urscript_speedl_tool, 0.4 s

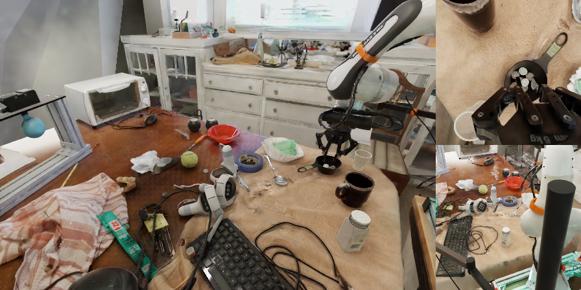R 399 457 648, -14 96 -23, -85 0 52, 28. Camera 506, -1 52 86, 100 1 0

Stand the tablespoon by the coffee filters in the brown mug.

speedl(in_tool([0.058, 0.053, -0.037, 0.02, -0.14, -0.29]), a=5)
rq_move(177)
